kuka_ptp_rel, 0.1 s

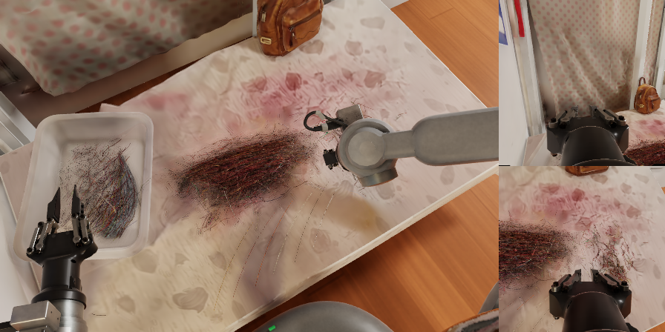R joints -130 -23 82 123 144 -12 71, 426 -333 87, 36 -25 -90, -25 -95 17, 19. L joints 38 -4 9 -137 -80 1 -32, 511 189 317, 93 -31 -18, -32 -95 0, 24. Camera 140 66 934, 38 -22 -90, -50 -87 0

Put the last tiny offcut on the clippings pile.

R: PTP_REL {A1 -1.17, A2 -2.20, A3 0.29, A4 2.06, A5 -1.98, A6 2.44, A7 -0.83}
R: GRIP(20.3)
L: GRIP(24.0)
